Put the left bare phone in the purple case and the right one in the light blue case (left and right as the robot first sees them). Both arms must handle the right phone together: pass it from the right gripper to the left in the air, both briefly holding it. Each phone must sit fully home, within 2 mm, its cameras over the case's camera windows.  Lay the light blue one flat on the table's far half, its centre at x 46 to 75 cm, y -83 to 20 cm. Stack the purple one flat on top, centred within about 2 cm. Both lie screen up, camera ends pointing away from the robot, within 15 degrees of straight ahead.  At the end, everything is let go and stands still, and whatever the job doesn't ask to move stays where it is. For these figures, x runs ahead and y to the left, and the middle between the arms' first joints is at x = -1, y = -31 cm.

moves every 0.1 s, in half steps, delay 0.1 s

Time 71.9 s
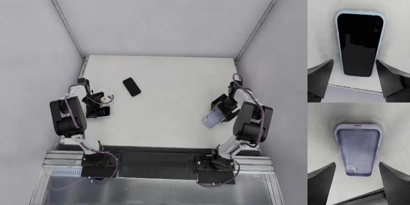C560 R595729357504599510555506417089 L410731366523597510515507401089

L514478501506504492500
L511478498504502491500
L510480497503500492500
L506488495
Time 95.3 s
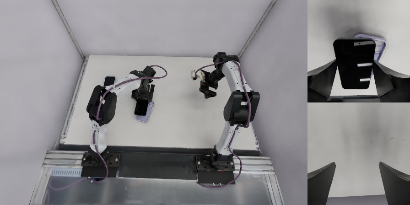C560 R572704384461592506514500599089 L482724379501597525598503483072

L527500485506520489490
L524498488506518489490
L524496491506516489490
L523494493506514489490
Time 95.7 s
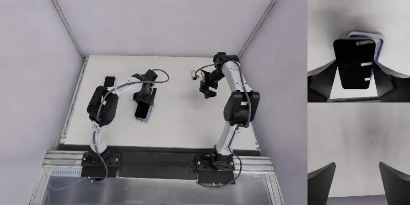C560 R572704384461592506514500599089 L484728377503597525597503476072

L522494491504514488490
L523494490504512488490
L521496489503512490490
L519490492503512490490
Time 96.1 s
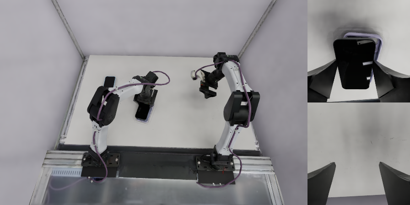C560 R572704384461592506514500599089 L485730376504597525596503473072

L518486493503510490490
L515484497503508490490
L514484495502508491490
L512484494502508491490
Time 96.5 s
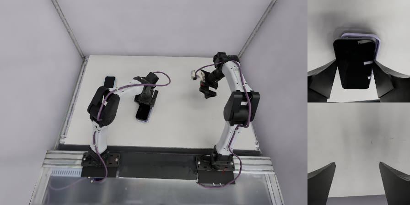C560 R572704384461592506514500599089 L486730376505597525596502472072

L512484494502508491490
L511484496503506492490
L510484497503504492490
L507486500504502495490
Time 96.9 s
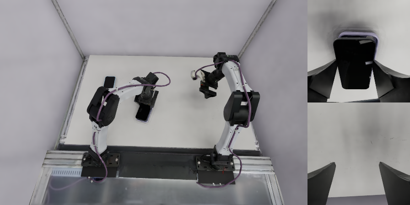C560 R572704384461592506514500599089 L486730375507597525595501470072

L503492502
hold
L498504499
L498504499
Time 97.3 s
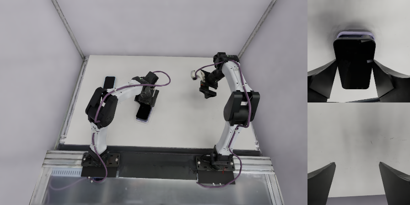C560 R572705384461592506514500599089 L487728375510596527595499469072

L498504499
L498504499
L498504499
L498504499
L498504499
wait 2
L500510497
L501516498498502499490
L502520497
L503520500
L503514502
L503510502
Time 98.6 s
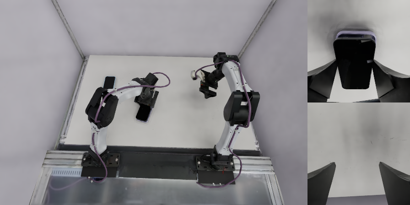C560 R572705384461592506514500599089 L487730374510596526595499469072

L505508504
L503508502
L502508501
L502508501
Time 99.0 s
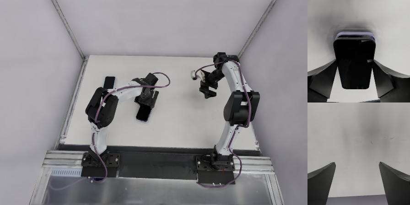C560 R572705384461592506514500599089 L487730374510596527595499469072

L502508501
L500508500
L500508500
L498508499
L498506499
